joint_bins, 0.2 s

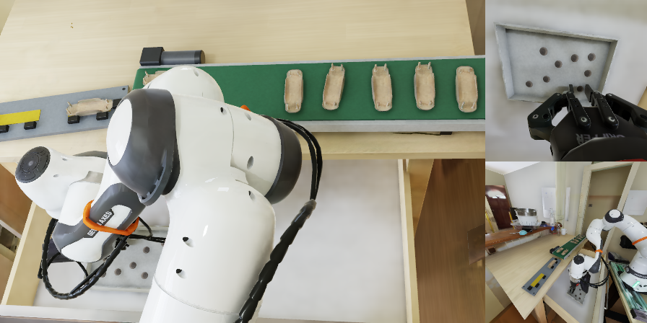R joints -36 57 51 -125 -79 137 81, 464 194 -186, 0 -1 -100, 17 99 -1, 31. Camera -48 -193 848, 52 6 -85, -17 -97 -17

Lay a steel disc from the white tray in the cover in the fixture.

127 128 129 128 128 127 128 89
